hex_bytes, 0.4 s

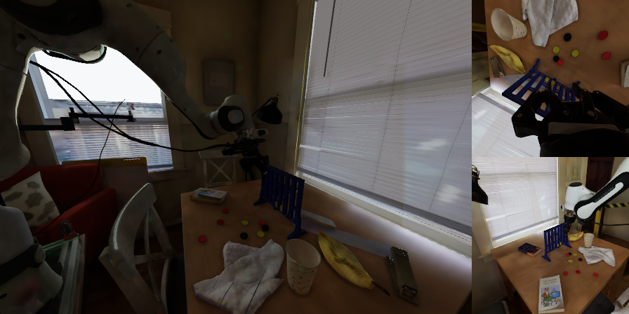R 97 232 560, 30 95 -3, -73 25 63, 56. Camera 453, 0 24 97, 100 0 0

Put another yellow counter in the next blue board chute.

8BB903965834A465555C5
